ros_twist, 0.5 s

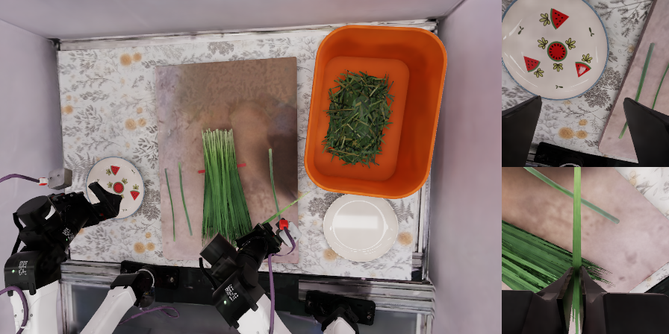R 245 -54 128, 38 -22 -90, -71 -69 -13, 7. L 276 375 165, 44 17 -88, 36 -93 0, 87. Camera 477 -119 872, -10 14 -99, 9 -98 -15

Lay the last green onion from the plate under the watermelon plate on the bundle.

right_twist: {linear: {x: 0.122, y: 0.180, z: 0.001}, angular: {x: -0.14, y: 0.06, z: 1.19}}
right_gripper: {position: 0.006}
left_twist: {linear: {x: -0.015, y: 0.095, z: 0.004}, angular: {x: 0.02, y: -0.05, z: 0.05}}
left_gripper: {position: 0.088}
